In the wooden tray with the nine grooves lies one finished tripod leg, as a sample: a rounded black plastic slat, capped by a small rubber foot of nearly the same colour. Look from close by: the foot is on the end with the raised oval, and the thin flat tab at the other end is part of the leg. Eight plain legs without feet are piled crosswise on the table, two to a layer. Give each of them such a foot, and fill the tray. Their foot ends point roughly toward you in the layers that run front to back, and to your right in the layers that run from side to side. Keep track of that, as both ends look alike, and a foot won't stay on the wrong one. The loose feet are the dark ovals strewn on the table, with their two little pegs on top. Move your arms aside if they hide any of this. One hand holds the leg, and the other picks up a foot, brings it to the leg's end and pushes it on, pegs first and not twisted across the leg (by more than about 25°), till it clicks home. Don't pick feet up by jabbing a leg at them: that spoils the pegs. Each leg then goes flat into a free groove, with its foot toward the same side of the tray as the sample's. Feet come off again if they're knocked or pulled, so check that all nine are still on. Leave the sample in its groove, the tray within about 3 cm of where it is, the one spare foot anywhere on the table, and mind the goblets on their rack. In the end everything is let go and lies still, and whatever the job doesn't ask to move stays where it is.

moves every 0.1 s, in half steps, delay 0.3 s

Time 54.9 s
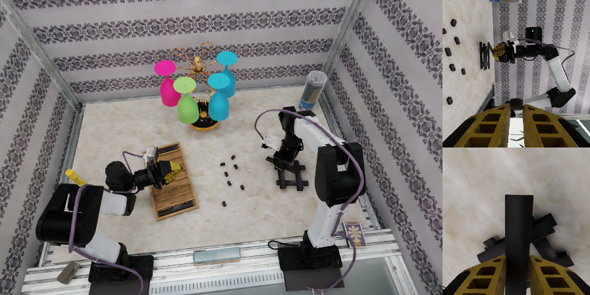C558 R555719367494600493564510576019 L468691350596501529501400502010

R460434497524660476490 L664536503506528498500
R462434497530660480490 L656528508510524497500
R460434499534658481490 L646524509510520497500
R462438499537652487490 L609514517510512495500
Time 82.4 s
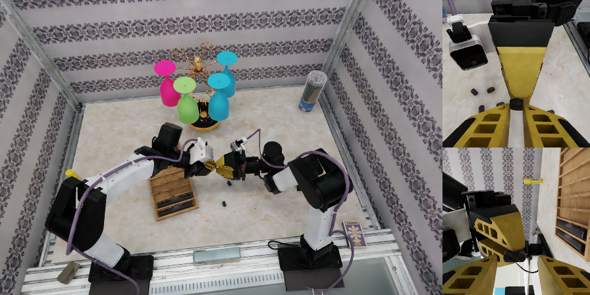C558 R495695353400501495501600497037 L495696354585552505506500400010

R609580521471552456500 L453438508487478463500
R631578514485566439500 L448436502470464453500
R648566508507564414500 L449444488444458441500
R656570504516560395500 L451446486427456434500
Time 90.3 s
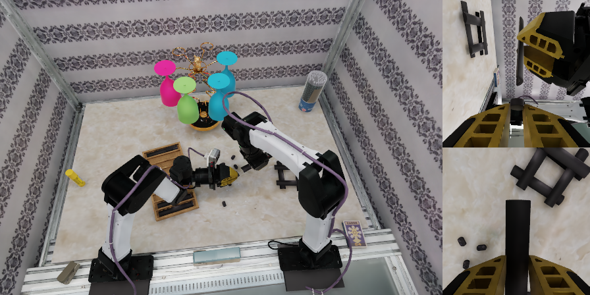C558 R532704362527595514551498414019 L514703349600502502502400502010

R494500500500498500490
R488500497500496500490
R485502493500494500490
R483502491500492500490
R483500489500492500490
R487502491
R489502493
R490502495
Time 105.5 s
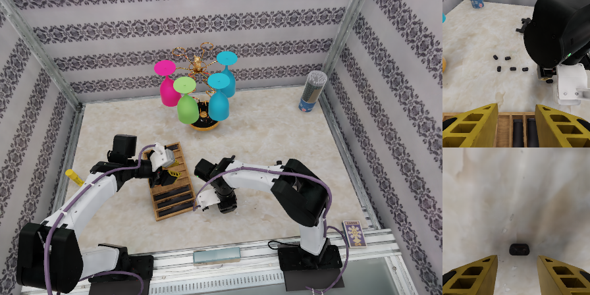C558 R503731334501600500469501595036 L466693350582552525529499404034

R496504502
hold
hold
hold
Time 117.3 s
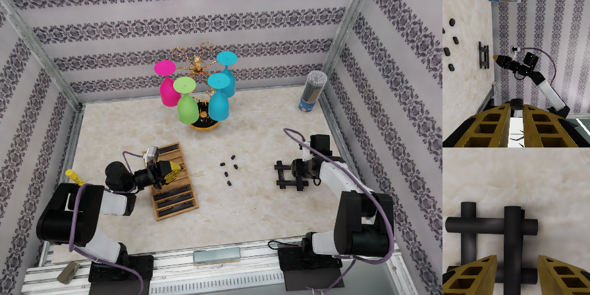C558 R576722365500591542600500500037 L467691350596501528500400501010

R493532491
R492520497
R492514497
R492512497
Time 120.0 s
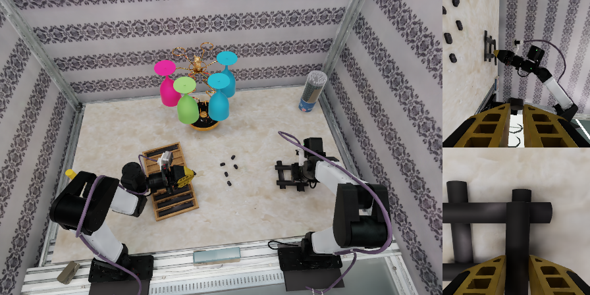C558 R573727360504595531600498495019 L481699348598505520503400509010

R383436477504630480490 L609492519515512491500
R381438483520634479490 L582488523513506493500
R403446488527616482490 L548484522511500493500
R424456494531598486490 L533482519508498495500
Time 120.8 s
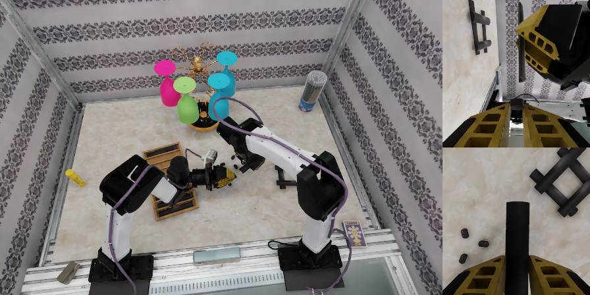C558 R529706365528593523567499426019 L512705348600504502503400504010

R529490492499508488490 L516486503506500494500
R527490492497506488490 L516484503506500494500
R523492494497502490490 L514486503504500496500
R514494497499502492490 L508486505
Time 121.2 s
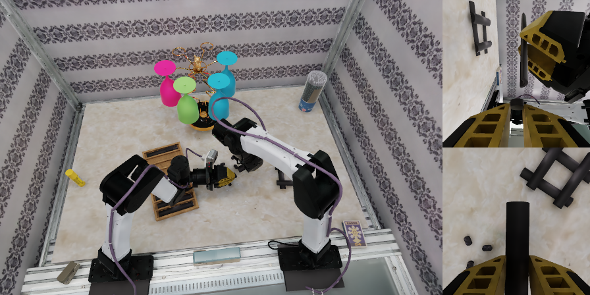C558 R529705363533591523553502415019 L512705349600504502504400504010

R508498499 L504490504
L500492502
L500496500
L500496500
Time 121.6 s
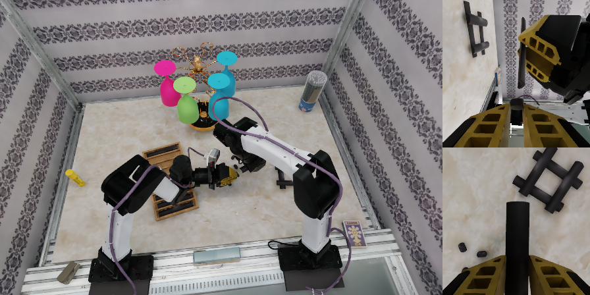C558 R532704362538590521551499414019 L514704349600503502503400502010

L500496500
L500496500
L500496500
L500496500
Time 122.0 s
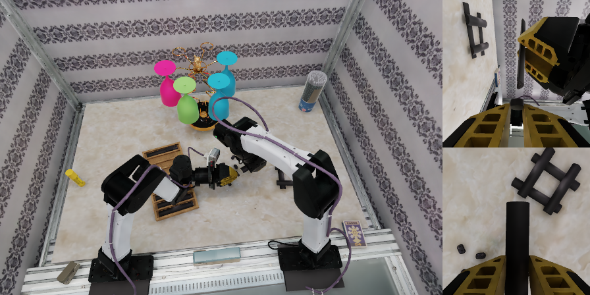C558 R532704362539590521551498414019 L514704349600503502503400502010

L500496500
L500496500
L500496500
L500496500
R496500500
R492500497500496502490
R486500495
R481500490500492502490
R481500490500492502490
R479500490500492502490
R485500493500494502490
R488500495
R492500497
R492500497
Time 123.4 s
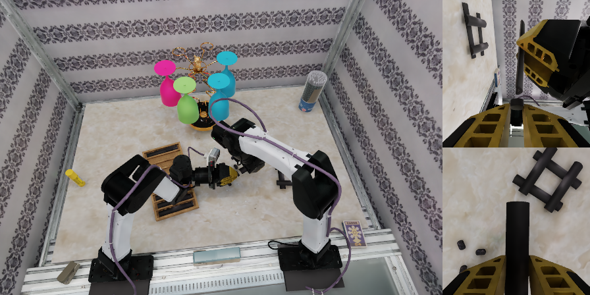C558 R531704362539590522553498415019 L514704349600502502502400502010

R492500497
R492500497
R492500497
R494500498
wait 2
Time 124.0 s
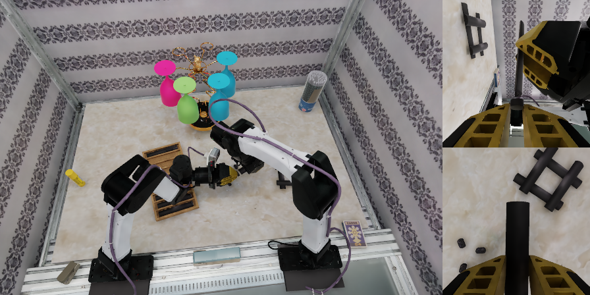C558 R530704361538590522553498416019 L514703350600502502502400502010

R462510479491496517490 L503490518502492496500
R425520460482492531490 L507482537506482494500
R393524437472488546490 L510472555509472493500
R370526422464484555490 L512462571511464491500
R372526422464486555490 L510462571511464491500
R374526422464486555490 L511462569511464491500
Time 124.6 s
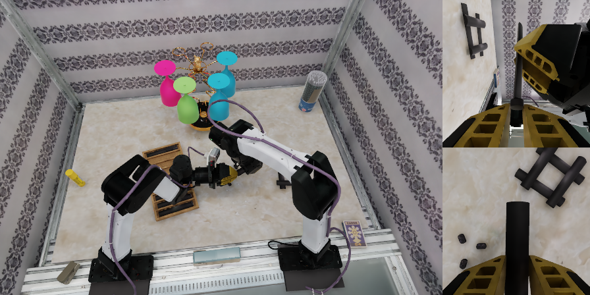C558 R528704361537590522554499416019 L514703350600502502502400502010

R374526422464486553490 L511462569511464491500
R374526422464486553490 L511462569511464491500
R418518449475492536490 L508474547509476493500
R460512477488496519490 L504488524504488496500
R475508486493498511490 L503492516504492498500
R492504495498500506490 L501496508502496498500
R490504495498500506490 L501496508
R488504495496500506490 L501496508
R489504493495500508490 L501496508
R489504493495500508490 L501496508
R489506493495500508490 L501496508
R487504493495500508490 L501496508
R489504493496500506490 L501496508
R489504493498500506490 L501496508
R490504495498500506490 L501496508
R490504495498500506490 L501496508
R490504495498500506490 L501496508
R490504493498498506490 L502496506
R490504493496498506490 L502496506
R490504493 L502496506
R490504493 L502496504
R490502493 L502496504
R490502493 L502496504
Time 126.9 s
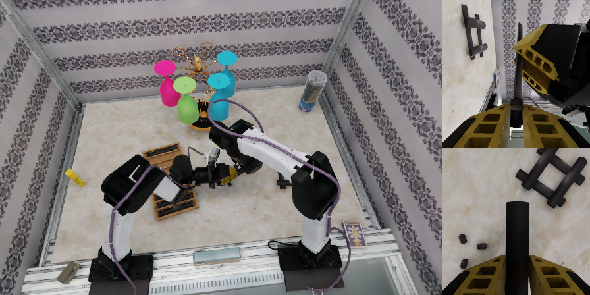C558 R528704361537590522554499416019 L514703350600502503502400502010

R490502493 L502496504
R490502493 L502496504
R490502493 L502496504
R490502493 L502496504502498498525
R490502493 L502496504502498498525
R494502496 L500498502502500500515
R515494509507502492490 L497516486496506506500
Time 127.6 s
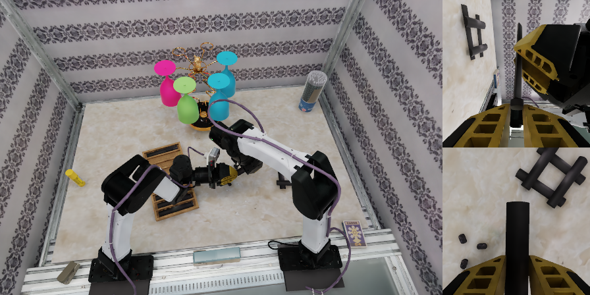C558 R528704361536591522554499416019 L514703350600502504502400502014

R515494509507500490490 L497516486496508506500
R513496507505500492490 L497516486496508504500
R517496509507500492490 L493514483496508504500
R519496510506500494490 L487512481498510504500
R525498508504500496490 L477516486496506506500
R534498505 L465520489494504506500
R518498499496484500490 L438524499495492512500
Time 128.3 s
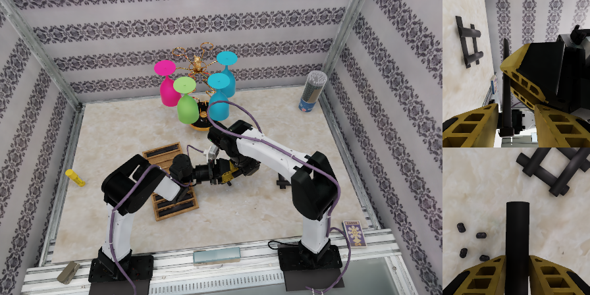C558 R525705359531593519555499417019 L515701352600499507499400499033

R500494498492468505490 L415524511501480516500
R456494497483436509490 L376516516518462529500
R424498494479410510490 L350510522533450541500
R396500494477388512490 L326510524546442556500
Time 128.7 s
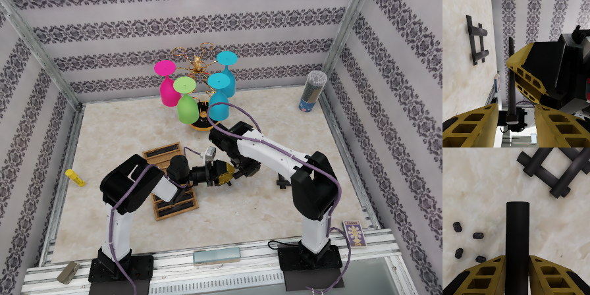C558 R525707359530594519560497420019 L510704352600503509503400502033

R372504496479374514490 L315520528549440568500
R368516498481366513490 L312528523546442580500
R370526496485364511490 L310534519541446589500
R372528496491362513490 L308534517532452599500
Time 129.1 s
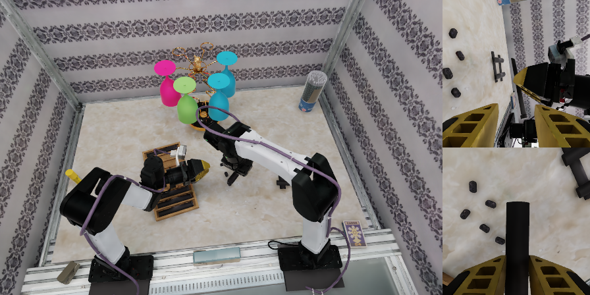C558 R514706357515597518588495452019 L486700357592513537520403486033

R370524498497360518490 L308538513522454604500
R368524498502360520490 L310534513511460609500
R366526497506360523490 L314512520507466613500
R364528497512360525490 L328492525504474609500
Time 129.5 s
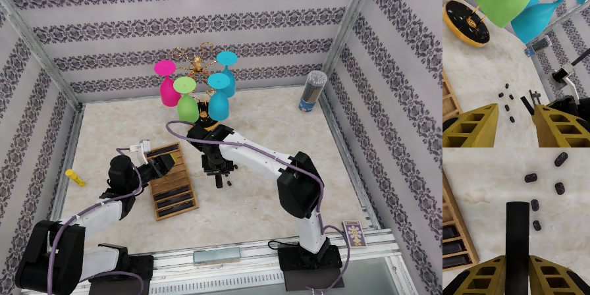C558 R495709355498599513598500518019 L456694364565527571560425472033

R366530496516360527490 L342484522500482604500
R368532496520362530490 L387494509494492582500
R368534496524364532490 L421504504489496561500
R376538500528372532490 L460522495487502537500
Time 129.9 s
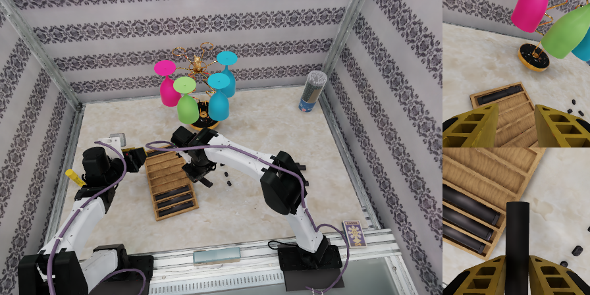C558 R476713353482598505564508576019 L427690370528543586594468485033

R386542501530382532490 L479522490488502521500
R415546503526410526490 L487516491491502509500
R439546505518434522490 L493512491492502505500
R463540505511460515490 L494510494494500502500
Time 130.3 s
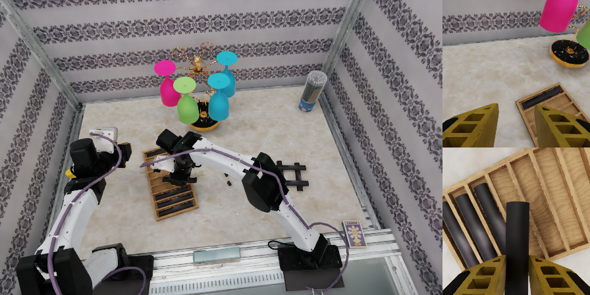C558 R460718352469595498511506599019 L416687373512548587599496488033

R473532506507478511490 L494508494494500502500
R479522506503490508490 L496506496
R486520505502494506490 L496502498
R490520503498496506490
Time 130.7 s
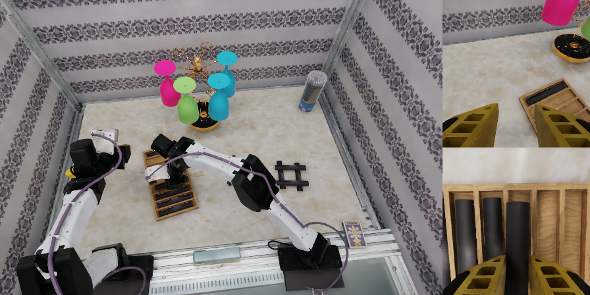C558 R451725351463593493471496596019 L415689372511550586599500487033

R490522501
R492522501
R494522502
R496522502
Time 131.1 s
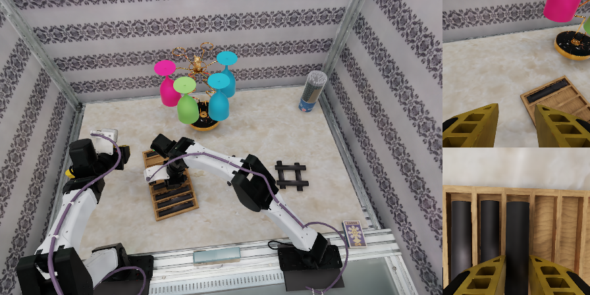C558 R450725351462592493468494595019 L414689371510552585599500488033

R500518502
R502512502
R502504502
hold
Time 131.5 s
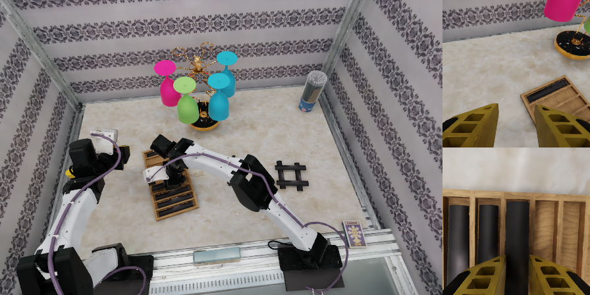C558 R448727351460591492467494594019 L414689371510552585599500488033

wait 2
R502498500
R504498502
R504498502500502498490
R504496504
R504496504
R504496504
R504496504
R504496504
R504496504
R504496504
R504496504
R502496504
R502496504
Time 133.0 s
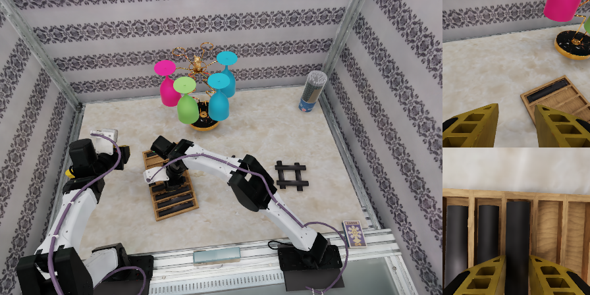C558 R448728351460591491467495594019 L414689371510552585599500488033

R500496504
hold
hold
hold
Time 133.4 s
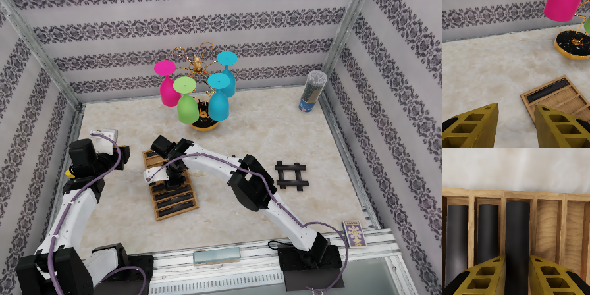C558 R448728351460591491467495594019 L414689371510552585599500488033

hold
R502502502502500500514
R502502502502500500512
R502502500500500500510
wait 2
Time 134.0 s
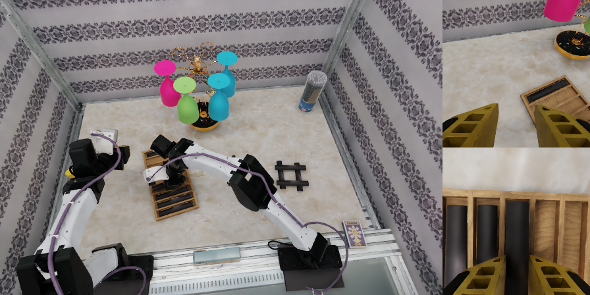C558 R448728351460591492467494594024 L414689371510552585599500488033

hold
R502502496
hold
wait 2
R498496500
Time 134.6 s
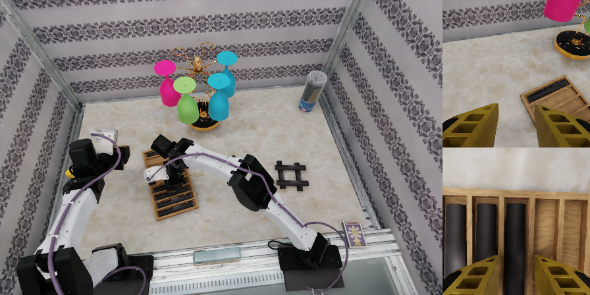C558 R449728352460591492468495594030 L414689371510552585599500488033

R498494500
R496494502
R496494502
R496494502
R496494502
R496494502
R496494502
R496494502
R504488498500500498500
R510482495498500494500
R520462502503502492500
R527444508507502492500
R567442521511504485500 L538510481492522493500
R602434534516504477500 L575522462485544489500
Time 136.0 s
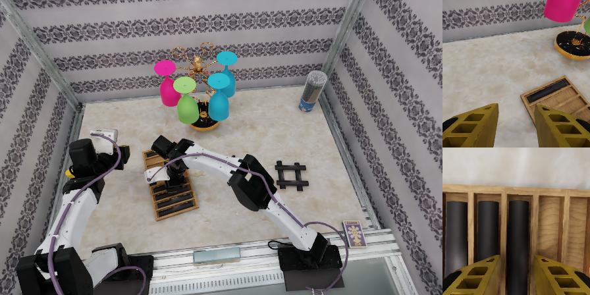C558 R449728351461592491468496595030 L414689372510552585599501488033

R645442543516502469500 L625520440483576493500
R675464546515500463500 L659514422486600497500
R690496539511496457500 L687506412494620500500
R692518535508494452500 L696502405502628498500
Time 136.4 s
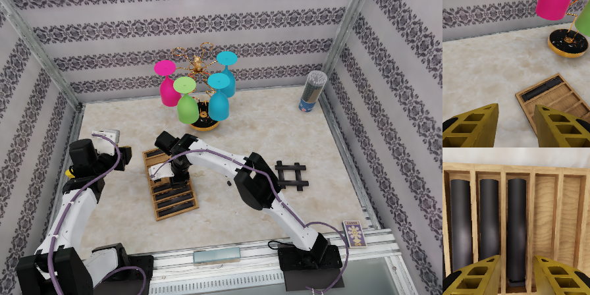C558 R457723355467594495469494595030 L418690370518553583598498479033

R673526526503490456500 L690510405502624496500
R659526520501488460500 L678522404502618494500
R622514510500488470500 L635524416498592494500
R588504503500488478500 L596518431498568494500
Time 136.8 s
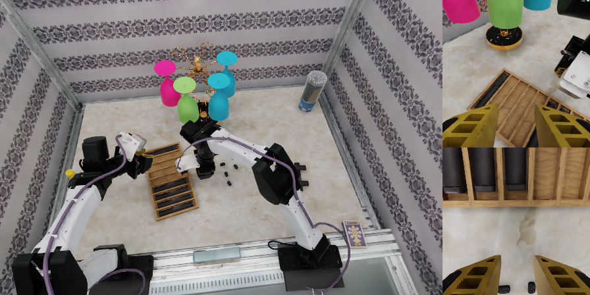C558 R484724363485599500470495595030 L443689362557554562573500432033

R550490496501490486500 L552510448496542494500
R529484490501492490500 L529504460494526494500
R519480487501494492500 L517506465492516493500
R517480487500494494500 L513506467490514495500
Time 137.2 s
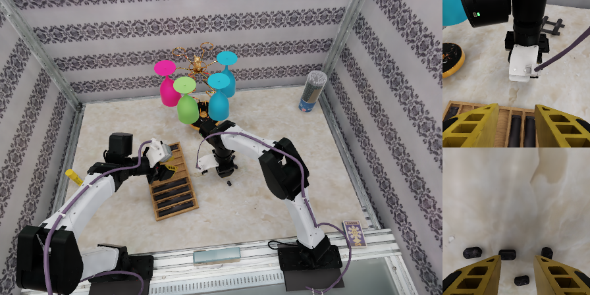C558 R502729367498600499468500595030 L463692355578553534539503408033

R517480487498496494500 L512508469488512495500
R517480487498496494500 L510508469488512495500
R515484487498498494500 L510508473488508497500
R513490489498498494500 L506508478490506497500
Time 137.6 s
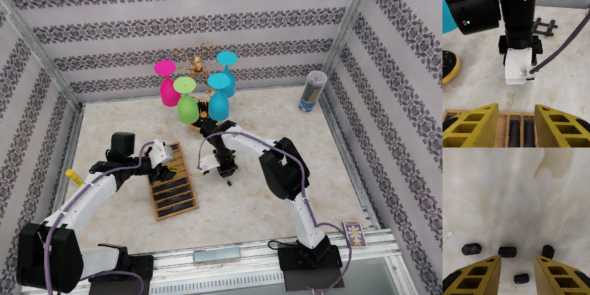C558 R502729367499600499465500594030 L465692354580552531534504406033

R509500491 L503506486494504500500
R507504492 L500504494
R504504496 L498504498
hold
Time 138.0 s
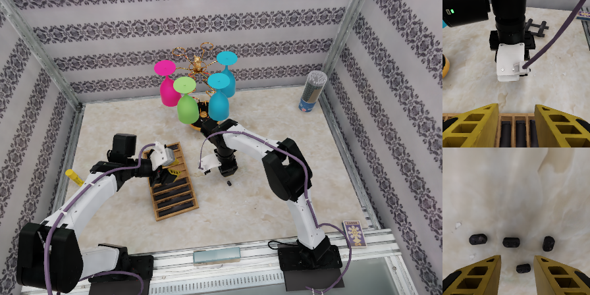C558 R504726366500600500464500593030 L466692351582551526530500405033

hold
hold
R494508504502502502500
R491516507504504504500
